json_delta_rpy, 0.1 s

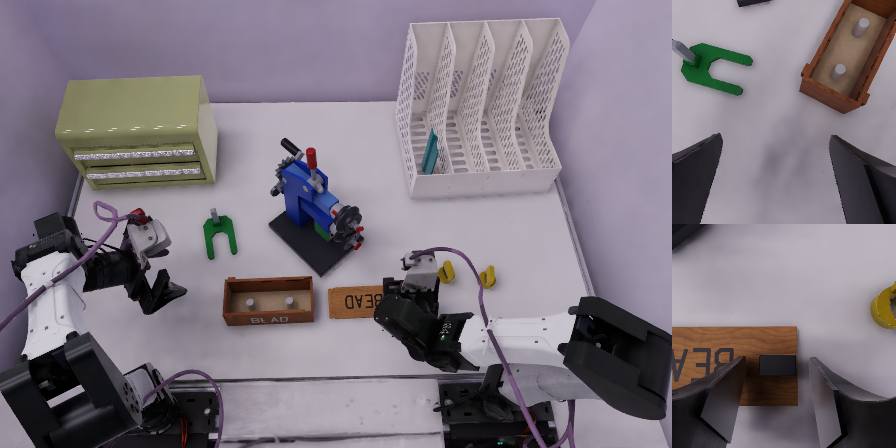R 207 -154 25, 85 2 -53, 2 -100 0, 53. L 225 280 136, 42 -74 -53, -87 -49 -1, 86. Camera -165 16 952, 51 -4 -86, -4 -100 2

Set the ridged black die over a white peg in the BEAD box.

{"right": {"position": {"x": 1.1, "y": 2.0, "z": 7.3}, "rotation": {"roll": 1.7, "pitch": -1.1, "yaw": 0.2}, "grip": 0.65}, "left": {"rotation": {"roll": -0.1, "pitch": 0.2, "yaw": 0.0}}}
